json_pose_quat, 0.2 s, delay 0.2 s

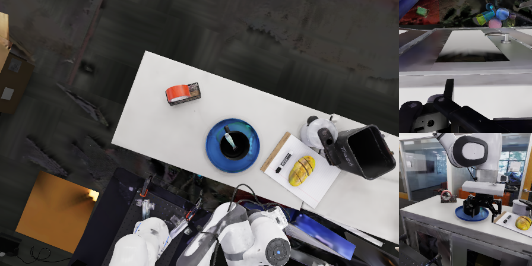R 329 -304 104, 0 1 -100, -10 99 1, 87. Camera 487 -8 1003, 4 2 -100, 44 -90 0
{"arm": {"position": [0.329, -0.304, 0.104], "rotation": [0.001, -0.052, 0.999, 0.003], "gripper": 0.087}}

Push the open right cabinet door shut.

{"arm": {"position": [0.330, -0.303, 0.103], "rotation": [0.001, -0.053, 0.999, 0.003], "gripper": 0.088}}
